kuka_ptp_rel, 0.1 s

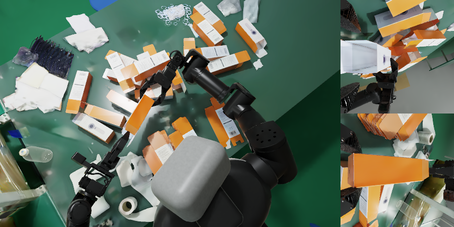R joints -40 -25 28 -59 -4 -30 90, 473 -79 157, -15 84 -52, 85 38 36, 60. L joints 9 55 -11 -121 111 31 0, 388 79 203, 48 -83 -27, -20 -40 89, 92. Camera 133 29 1091, 23 -17 -96, -59 -81 0

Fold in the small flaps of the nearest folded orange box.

R: GRIP(45.5)
L: PTP_REL {A1 -0.17, A2 -0.25, A3 -0.18, A4 0.03, A5 -0.04, A6 -0.07, A7 0.17}
L: GRIP(52.0)
